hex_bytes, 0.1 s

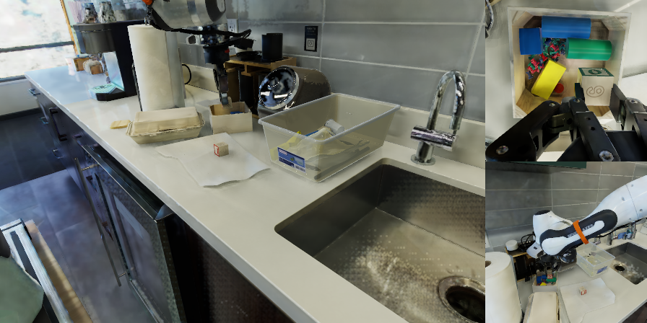R -73 266 949, 8 100 -2, 20 -4 -98, 30. Camera 370, -2 46 89, 100 5 0

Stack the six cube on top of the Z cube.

7CF8C781881580B7A1FFD
